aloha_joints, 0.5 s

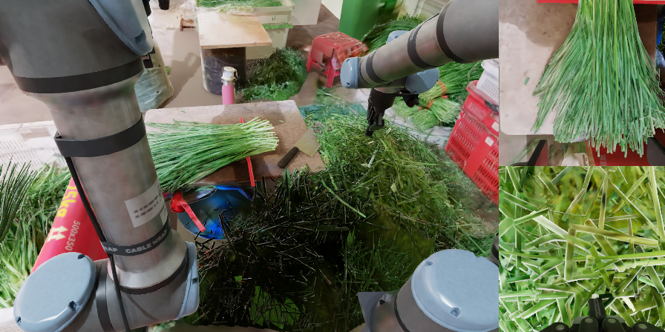R joints -86 -115 -102 -53 90 102, 602 -399 51, 0 0 -100, -99 14 0, 3. L joints -77 -101 -81 -88 86 94, 590 279 308, 1 -8 -100, -99 -15 0, 88. Camera -188 23 658, 72 -1 -69, -1 -100 0
[-1.352, -1.755, -1.420, -1.539, 1.495, 1.638, 1.00, -1.503, -2.013, -1.777, -0.922, 1.569, 1.772, 0.03]

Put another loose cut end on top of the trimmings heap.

[-1.352, -1.755, -1.420, -1.539, 1.495, 1.638, 1.00, -1.521, -2.001, -1.797, -0.915, 1.569, 1.789, 0.02]
